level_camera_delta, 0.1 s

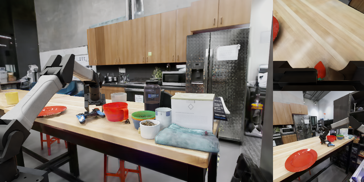R -261 265 951, -18 80 58, 96 2 27, 73. Camera 279, -1 15 99, 100 4 0

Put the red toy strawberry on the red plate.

R503499508501501500501
